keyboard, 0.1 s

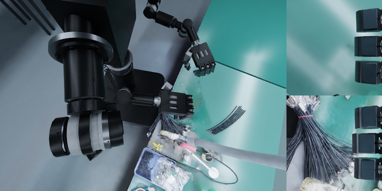R 163 719 195, -13 99 2, -73 -11 68, 31, tips -112 -67 129, -102 -103 126, -78 -121 128, -55 -140 121. L 336 816 453, 2 99 12, 84 5 -55, 31, tips -112 68 129, -100 102 127, -78 123 128, -54 140 120. Base. Camera 920, 0 95 32, 100 0 0

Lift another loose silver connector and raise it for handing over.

R> x1 L> x1 B -2 -4 0.0
